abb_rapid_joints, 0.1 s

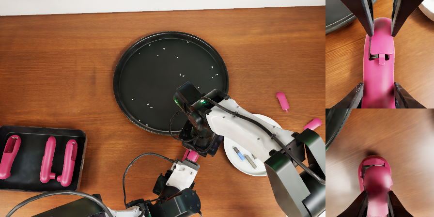R joints 36 111 74 -56 -9 64, 255 -27 52, -14 11 -98, -47 -88 -3, 20. L joints -67 92 17 28 -34 -26, 194 8 34, 71 -32 -62, -44 -90 -5, 31. Camera 29 37 925, 37 3 -93, 0 -100 -3
T_ROB_R: MoveAbsJ [36.0,111.4,74.0,-56.1,-9.4,64.4], vmax, fine, tool0;
T_ROB_R: g_MoveTo 20.5;
T_ROB_L: MoveAbsJ [-67.2,92.3,17.1,28.3,-33.8,-25.9], vmax, fine, tool0;
T_ROB_L: g_MoveTo 30.7;

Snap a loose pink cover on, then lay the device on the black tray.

T_ROB_R: MoveAbsJ [35.9,111.7,73.9,-55.4,-10.1,62.2], vmax, fine, tool0;
T_ROB_R: g_MoveTo 8.6;
T_ROB_L: MoveAbsJ [-67.3,92.3,17.4,28.6,-32.6,-25.9], vmax, fine, tool0;
T_ROB_L: g_MoveTo 18.0;
